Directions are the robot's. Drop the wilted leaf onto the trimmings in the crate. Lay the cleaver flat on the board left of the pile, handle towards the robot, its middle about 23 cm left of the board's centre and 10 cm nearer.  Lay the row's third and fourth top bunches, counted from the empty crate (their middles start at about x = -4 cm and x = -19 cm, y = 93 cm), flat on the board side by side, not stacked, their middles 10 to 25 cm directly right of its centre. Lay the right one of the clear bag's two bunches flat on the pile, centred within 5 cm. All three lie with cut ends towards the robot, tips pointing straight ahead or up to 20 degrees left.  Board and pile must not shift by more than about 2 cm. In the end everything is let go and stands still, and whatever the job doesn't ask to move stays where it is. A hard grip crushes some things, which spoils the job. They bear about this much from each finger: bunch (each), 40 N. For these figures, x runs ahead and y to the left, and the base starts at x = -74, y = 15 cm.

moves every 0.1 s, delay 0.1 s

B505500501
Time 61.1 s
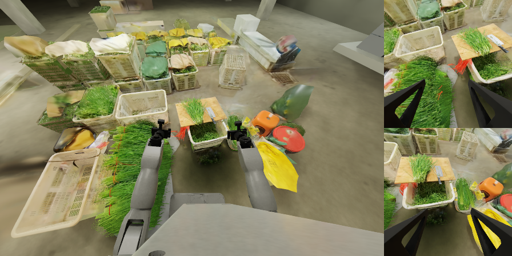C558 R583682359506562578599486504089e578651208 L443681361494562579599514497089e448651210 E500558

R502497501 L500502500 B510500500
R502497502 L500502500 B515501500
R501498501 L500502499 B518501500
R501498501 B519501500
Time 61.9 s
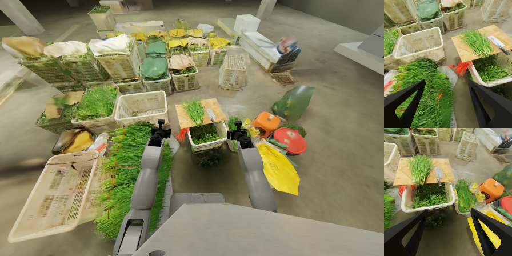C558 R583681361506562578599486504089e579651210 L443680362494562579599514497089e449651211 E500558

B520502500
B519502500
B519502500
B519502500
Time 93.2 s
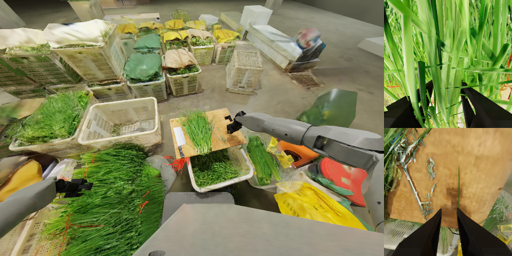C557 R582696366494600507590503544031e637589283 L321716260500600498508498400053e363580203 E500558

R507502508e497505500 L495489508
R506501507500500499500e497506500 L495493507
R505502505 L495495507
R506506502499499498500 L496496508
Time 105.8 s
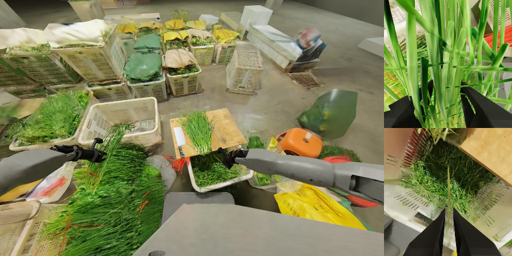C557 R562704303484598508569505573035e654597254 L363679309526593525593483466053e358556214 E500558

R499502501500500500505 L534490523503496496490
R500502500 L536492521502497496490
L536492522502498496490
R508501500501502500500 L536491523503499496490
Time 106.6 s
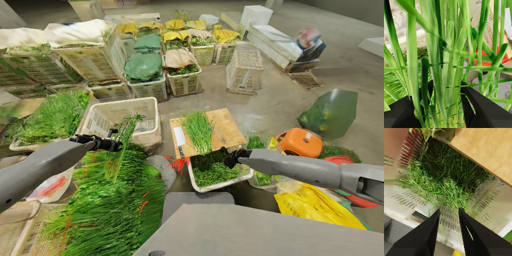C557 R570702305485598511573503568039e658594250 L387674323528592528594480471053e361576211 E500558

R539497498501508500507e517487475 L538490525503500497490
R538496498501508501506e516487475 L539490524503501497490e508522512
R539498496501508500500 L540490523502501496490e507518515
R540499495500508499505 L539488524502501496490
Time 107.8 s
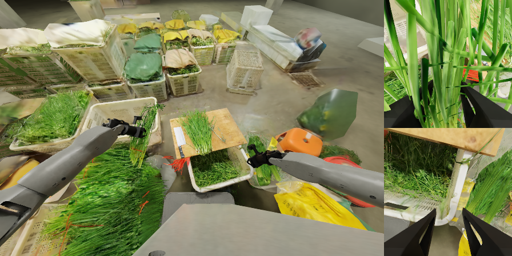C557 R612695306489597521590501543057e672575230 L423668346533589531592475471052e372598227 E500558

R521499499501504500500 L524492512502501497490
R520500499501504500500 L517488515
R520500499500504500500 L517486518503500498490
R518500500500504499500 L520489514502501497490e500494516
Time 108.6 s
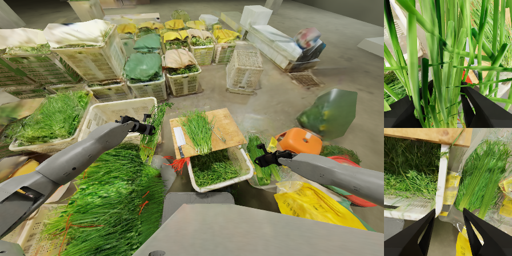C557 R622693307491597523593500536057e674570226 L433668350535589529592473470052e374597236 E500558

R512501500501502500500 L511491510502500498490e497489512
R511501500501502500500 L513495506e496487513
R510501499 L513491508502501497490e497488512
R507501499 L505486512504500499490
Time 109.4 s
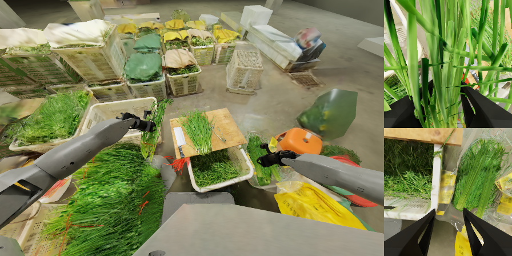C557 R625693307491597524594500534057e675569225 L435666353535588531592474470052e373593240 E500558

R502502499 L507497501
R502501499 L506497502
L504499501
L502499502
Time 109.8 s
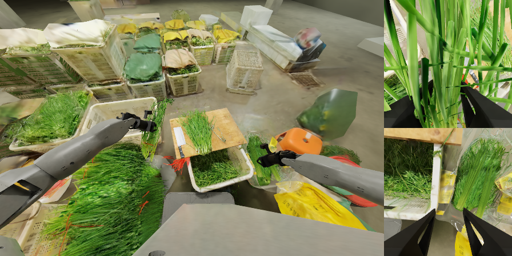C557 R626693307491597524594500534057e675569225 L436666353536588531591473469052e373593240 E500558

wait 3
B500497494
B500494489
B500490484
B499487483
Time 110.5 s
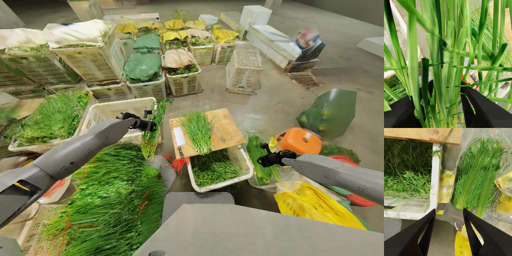C557 R627693306491597524594500533057e676569223 L438665354537588531591473469052e374593241 E500558

B499486482
B499486482
B498486482
B498486482
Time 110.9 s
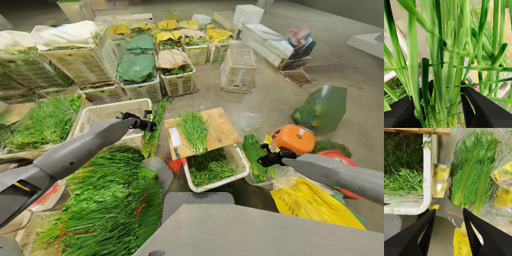C557 R624693303492597524595500532057e671569220 L435665353537588531591473468052e370593240 E500558

B498485482
B498485482
B498485483
B498485483
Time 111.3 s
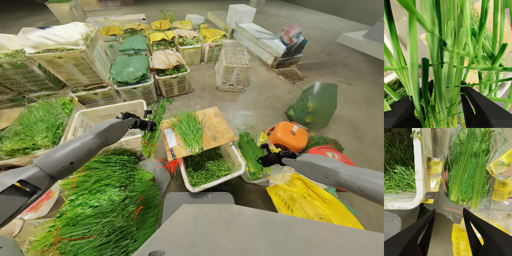C558 R629695301492597524595500531057e676571217 L441667352537588530590473467052e374595240 E500558

B498486482
B498486482
B498489487
B499493493
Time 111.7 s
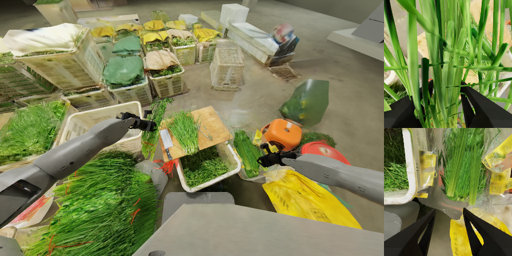C557 R628692304492597524595500532057e674568222 L438664354537588531591473468052e373592241 E500558

hold
hold
R499502500
hold
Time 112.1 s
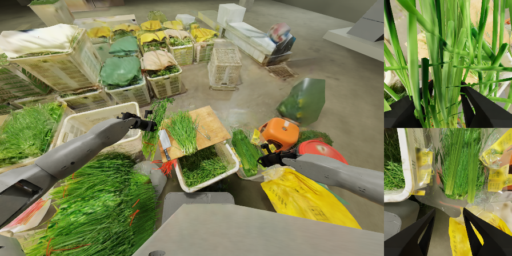C558 R625693304492597524595500533057e673568222 L436665352537587531591472468052e372594240 E500558

L508502501499499500490
L517503503499498500490
L530503505499497499490
L543503505498496498490e513511519
L548505504498496498490e514510522
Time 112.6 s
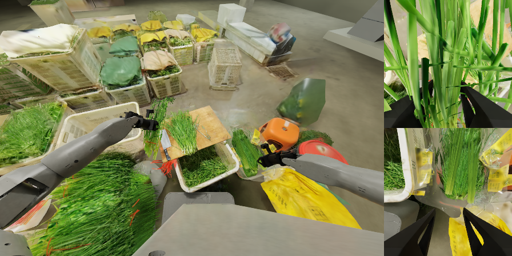C558 R625693304492597524595500533057e673568221 L442666354534588532593473475052e374597243 E500558

L545500509499496499490
L541496514501496499490
L542497513500496498490
L543502508499496498490e518510522
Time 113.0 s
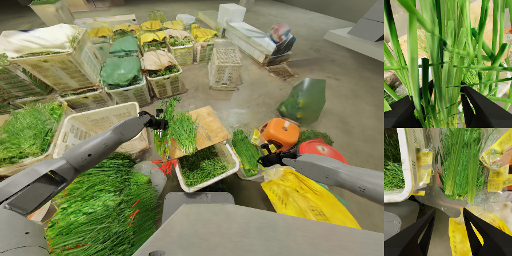C558 R625693304492597524595500533057e673568221 L457667357532589533594473482052e381601250 E500558

L544504506499496498490e518508523
L541499510500496499490
L540497513500495499490
L542500511499495499490
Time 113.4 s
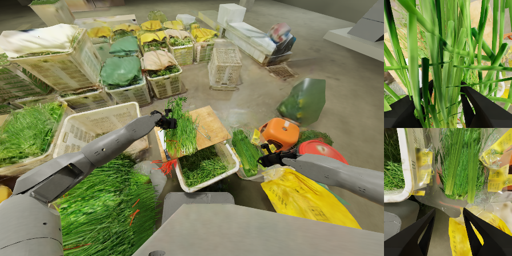C558 R625693304492597524595500533057e673568221 L471669360530589533595472490052e388606258 E500558

L544503507499496498490e524509522
L544503506499496498490e524507523
L541500508499497499490
L540497512500496499490
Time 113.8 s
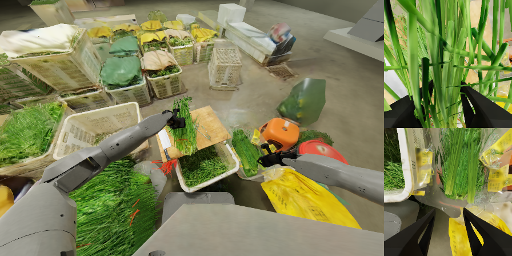C558 R625693304492597524595500533057e673568221 L486670363529590533595470498052e398610265 E500558

L543500510500496499490
L545502507499496498490
L545503505499496498490e530506520
L544502505499496499490e530503521
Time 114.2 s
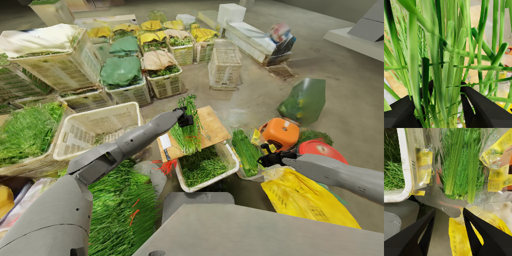C558 R625693304492597524595500533057e673568221 L501672366528590534595469506052e409614271 E500558

L541499508499496500490
L542497511500496499490
L544499509500496498490
L545501506499497498490
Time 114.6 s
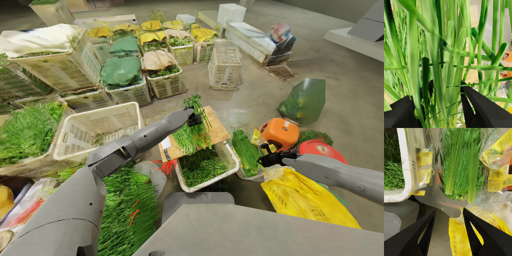C558 R625693304492597524595500533057e673569221 L514672370525590535594468514052e421615278 E500558

L544502505499496499490e535502516
L543505506499496500490e536500517
L542506508499496500490
L536514507498497500490
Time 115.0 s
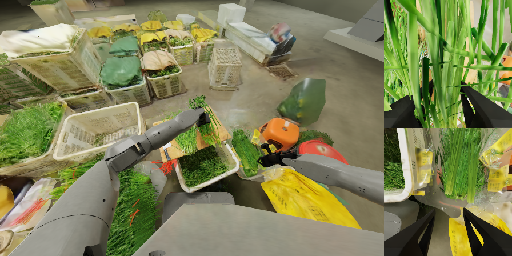C558 R625693304492597524595500533057e673569221 L529675373523591535592468522052e434617283 E500558

L531524503497497502490
L520533499496498503490
L512537497496499504490
L507536497496499504490
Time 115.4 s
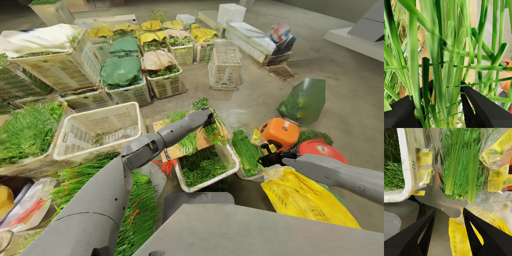C558 R625693304492597524595500533057e673569221 L536685374520593531592471528052e446619285 E500558

L504533496496500504490
L506527495497501502490
L507521495498501502490
L506517495498501502490
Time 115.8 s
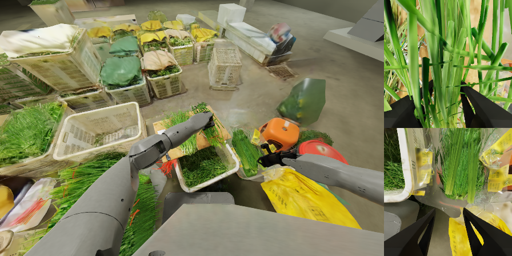C558 R625693304492597524595500533057e673569221 L535696375515595528592476532052e452620285 E500558

L506515495498501502490
L506512495
L506509495
L506509495499502502490
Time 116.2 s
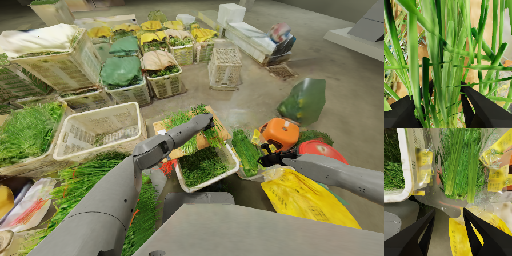C558 R625693304492597524595500533057e673569221 L535699375514595527592477533052e456620285 E500558

L505510495498501502490
L505510495
L506509496499501501490
L506507496499502501527
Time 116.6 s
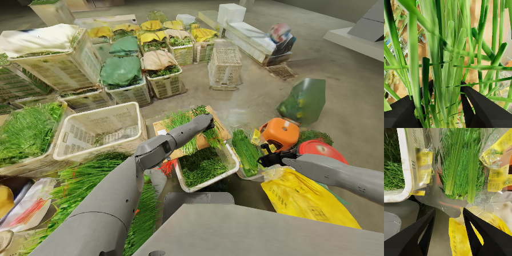C558 R625693304492597524595500533057e673569221 L535702375512596525591479535052e458620285 E500558

L505505495499502501527
L506503495499502501518
L503505494
L501507493
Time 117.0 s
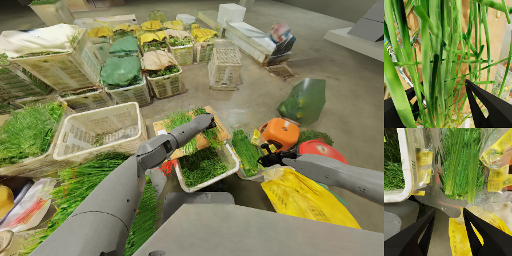C558 R625693304492597524595500533057e673569221 L537701375513596526591479535077e459620285 E500558

L500508493
L500507494
L501505496
L501503497
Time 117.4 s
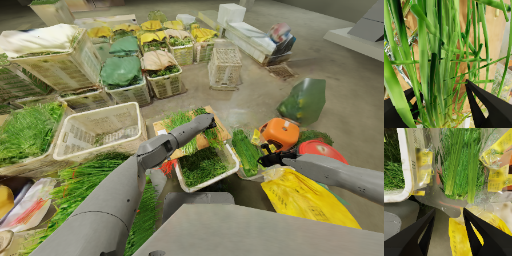C558 R625693304492597524595500533057e673569221 L537701375512596525592479534077e459620285 E500558

L501503498
L500502498
L500502499
L500503499
L499502499
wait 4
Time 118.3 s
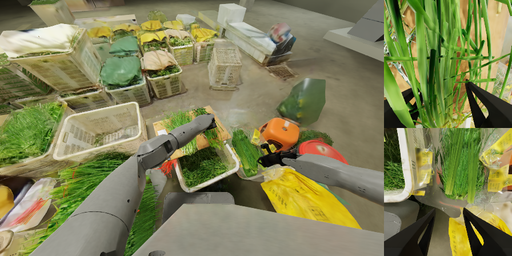C558 R625693304492597524595500533057e672569222 L538701374512596525592480533077e458620285 E500558

hold
R508508507 L499486501503502498500
R517516514 L500471502505503496500
R515514513500500499500 L500474503505502496500
R515513514500499499500 L497473505504501497500
R515516516 L497468504504501497500
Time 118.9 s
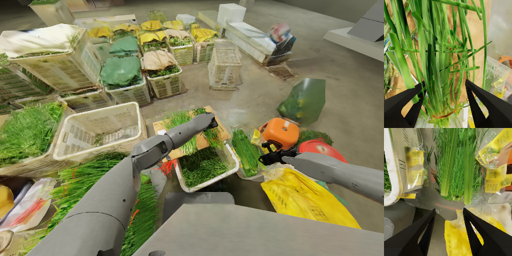C558 R630698308491597524594501533057e671572225 L539693373517594528593475528077e452620284 E500558

R522520519499499499500 L497462504505502496500
R523520520 L490461505506502496500
R521519521500498499500 L482463503505502497500
R520518520 L478467502505502498500
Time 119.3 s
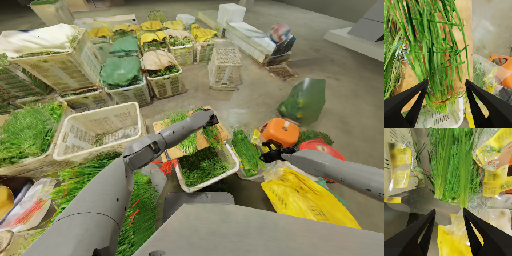C558 R640706315492597522594500534057e669577229 L538679372524591533592468522077e443618284 E500558

R520519519 L471477499504504499500
R520520520500499500500 L464486497503505500500
R521519520 L459491497502505501500
R516515518500498499500 L458494497502504501500
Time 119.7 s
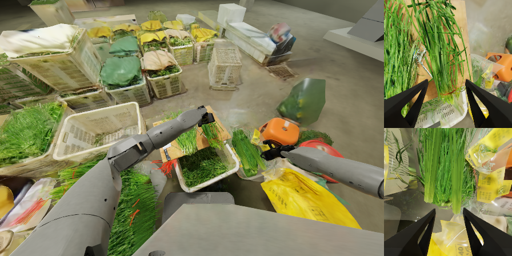C558 R648714321491597522593500536057e666583234 L526671370527590535593467514077e429616282 E500558

R512512515 L459496496502504501500
R506506510 L459497495501504501500e461486492
R502502505 L459498493501505501500e462485491
R500499502 L458498494501505502500
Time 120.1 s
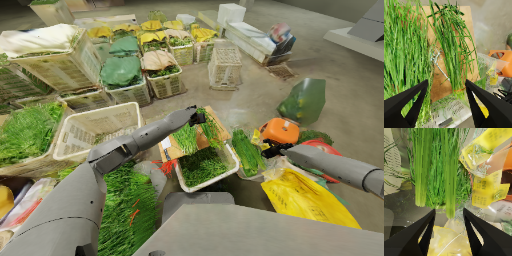C558 R651717325492597521593500537057e664586238 L512672367529590534594467507077e415612278 E500558

L458494497502504501500
L459494497503504501500
L459495496502505501500
L459496495502505501500
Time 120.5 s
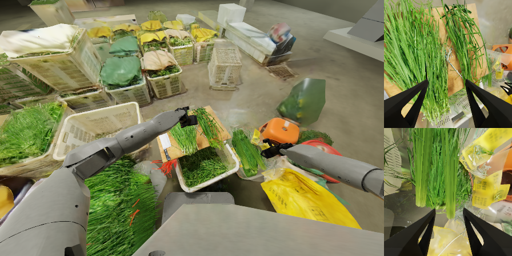C558 R651717325492597522593500537057e664586238 L497669365531589534595467500077e402607273 E500558

L458497495502504502500
L459497494502504502500
L460497494501505501500
L459498493501505501500
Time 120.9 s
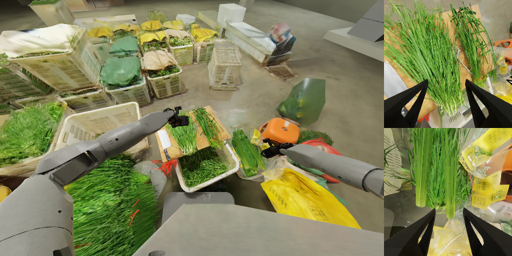C558 R651717325492597522593500537057e664586238 L483667363533588534594468492077e392601267 E500558

L458499493502504501500
L458499492502504501500
L459500490501504502500
L460501489501503502500
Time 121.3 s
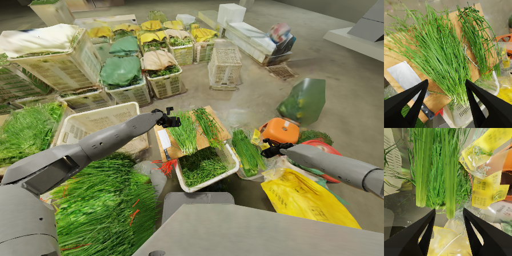C558 R651717325492597522593500537057e664586238 L468666359534588533594469485077e382595259 E500558

L461500490501503501500
L460501489501504501500
L459502489501504502500
L459501488501503502500
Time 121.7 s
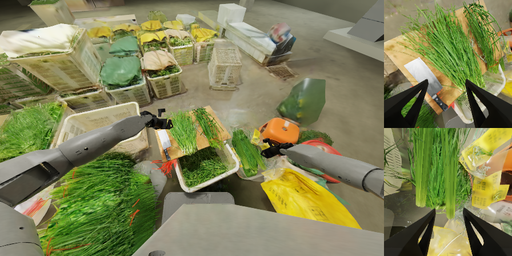C558 R651717325492597522593500537057e664586238 L454666355536587533593470478077e375589252 E500558

L460501488501503501500
L461501487501503501500
L460503487
L461503486501502501500e485480482
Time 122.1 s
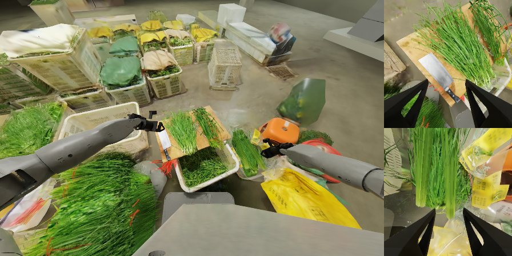C558 R651717325492597522593500537057e664586238 L440666351537587532592471474077e368583244 E500558

L462502486501503501500e486480483
L460499489502502502500
L461493495503501501500
L462496493503501501500
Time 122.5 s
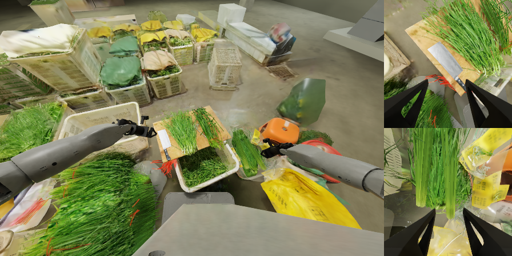C558 R651717325492597522593500537057e664586238 L428668343538587530591471469077e364576237 E500558

L462500489502501501500
L461503486501501501500
L461504485501501501500
L461505485
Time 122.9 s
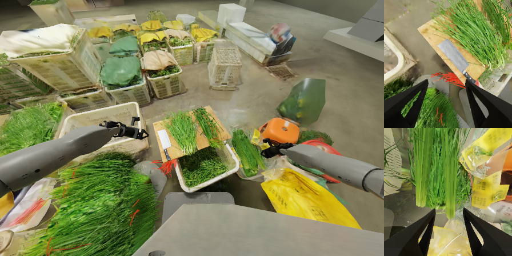C558 R651717325492597522593500537057e664586238 L415668338539587531590472466077e360571231 E500558

L462505484501501502500
L463504484
L464504483
L464505483501500501500
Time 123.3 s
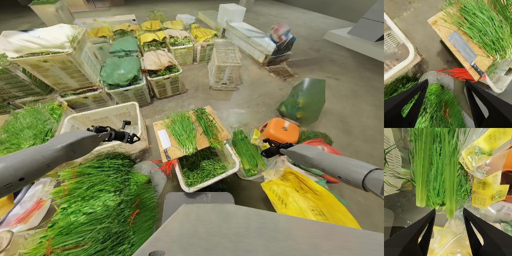C558 R651717325492597522593500537057e664586238 L401669332539587531589473464077e358566225 E500558

L463506482
L463506482501501501500
L463505482
L464505482
